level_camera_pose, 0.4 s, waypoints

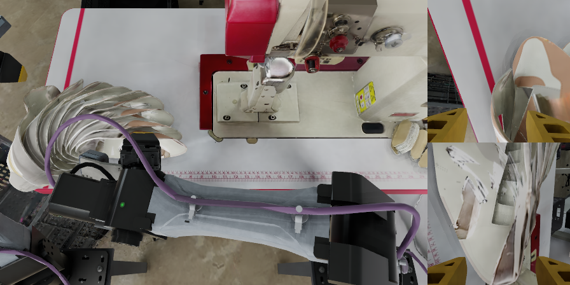R -129 544 198, -9 66 75, 7 -74 66, 45. L -421 554 378, 43 88 20, 88 -36 -30, 40. Camera 697, 0 93 37, 100 0 0
R468636299491566575507426566045 L395638344543588520588464470040

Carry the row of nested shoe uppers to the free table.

R469627296490565575510425566045 L395634341545588516587460473040
